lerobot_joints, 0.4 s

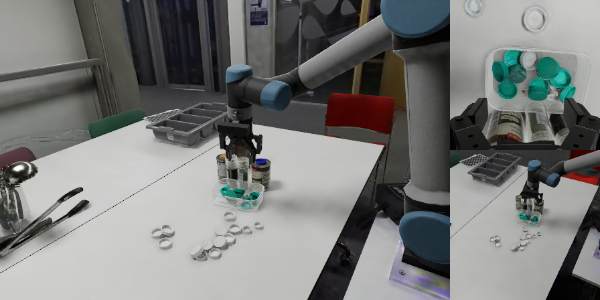R joints -188 -77 108 -127 -94 -115, 563 35 192, 8 -8 -99, 96 28 5, 70. Camera 69 754 617, 56 -72 -41, -80 -59 -6
{"j1.pos": -188.4, "j2.pos": -77.0, "j3.pos": 108.4, "j4.pos": -126.6, "j5.pos": -94.1, "j6.pos": -114.9, "grip.pos": 82}

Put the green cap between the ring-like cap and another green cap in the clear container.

{"done": true}
